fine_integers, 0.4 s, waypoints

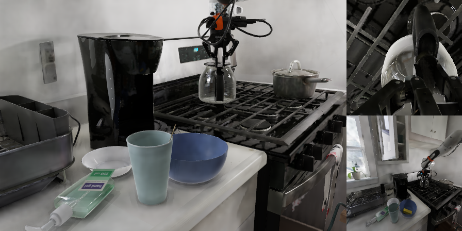R 574 -14 194, 5 -12 -99, 82 58 -3, 23. Camera 28 989 334, 58 -76 -29, -80 -61 -2
57436,-1398,19389,13921,26967,-1264,2318

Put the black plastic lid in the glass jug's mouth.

57194,-966,18432,13995,26759,-977,34
